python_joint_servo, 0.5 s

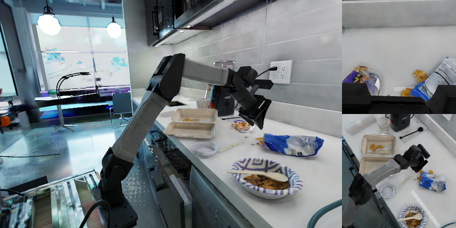R joints -9 127 115 -30 8 7, 572 -112 57, 70 -25 -67, -34 -94 -1, 44. Camera -103 -444 283, 58 78 -23, 80 -60 -4
arm.servo_j([-0.164, 2.223, 2.010, -0.526, 0.133, 0.127])
arm.gripper.move(0.044)

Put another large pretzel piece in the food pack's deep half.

arm.servo_j([-0.177, 2.239, 2.020, -0.520, 0.136, 0.129])
